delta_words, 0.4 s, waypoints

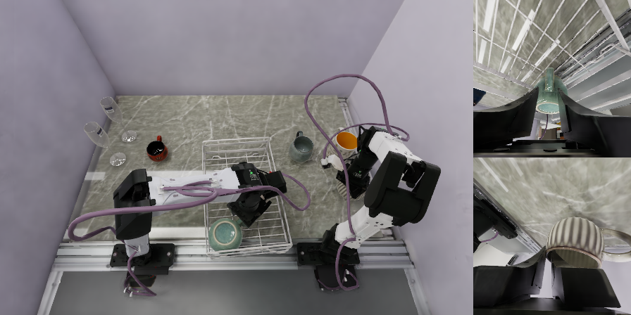R 424 772 315, -13 96 -24, 48 27 83, 9. L 25 726 216, 5 99 8, 69 2 -73, 43. Camera 854, 1 86 51, 100 -1 0

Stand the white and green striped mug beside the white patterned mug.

R down 15 away 3 tipleft 2 close 9 L right 4 down 40 away 1 tipright 1 open 1
